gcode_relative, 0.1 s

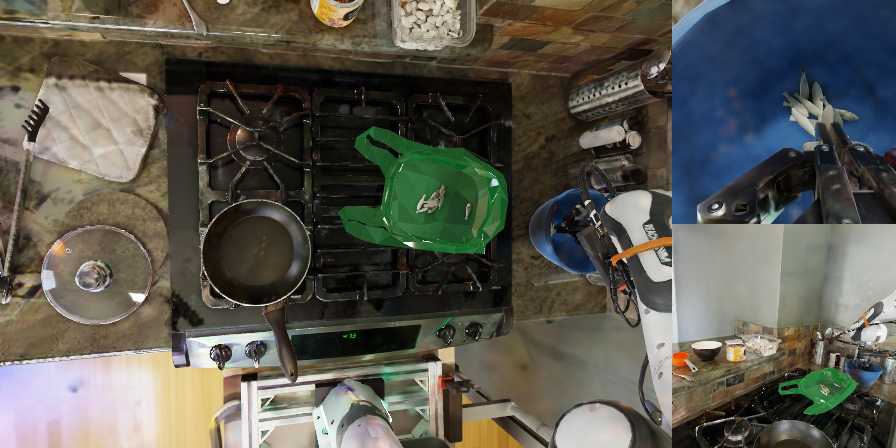R 430 -504 46, -1 -1 -100, 82 58 -1, 6. Camera 452 209 770, -1 -21 -98, 0 -98 21

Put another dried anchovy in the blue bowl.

G91 G1 X0.0 Y0.0 Z0.0 A0.1 B-0.1 C0.0 S20.2
